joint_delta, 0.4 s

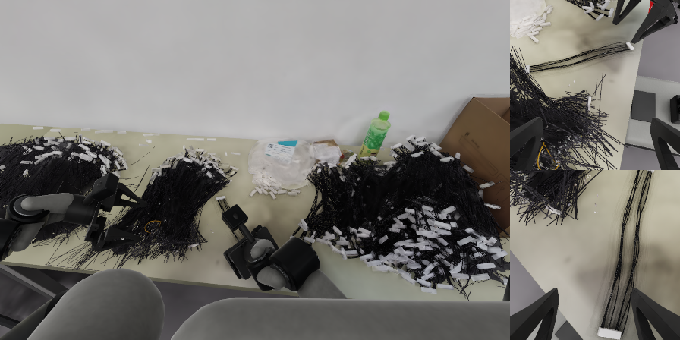R joints 23 15 -50 -131 -16 67 -1, 353 100 106, 47 43 -78, 68 -74 0, 61. L joints 40 67 43 -112 33 -7 -85, 372 327 197, 16 -80 -58, -98 -19 0, 90. Torso joints 700. Base. Camera 66 61 687, 69 1 -72, 1 -100 0

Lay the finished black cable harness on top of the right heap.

R500500500500500500500501 L500500500500500500500499 B519504501
